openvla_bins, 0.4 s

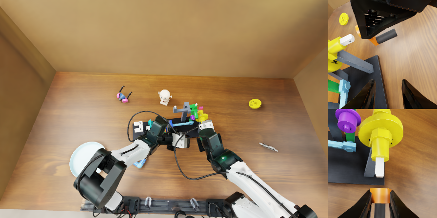R 205 120 807, 9 -30 95, 96 -24 -16, 21. L 109 147 811, 88 11 45, -7 99 -12, 31. Camera 895, 0 -49 -87

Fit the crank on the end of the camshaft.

122 122 124 132 130 124 25 128 128 128 129 128 128 81
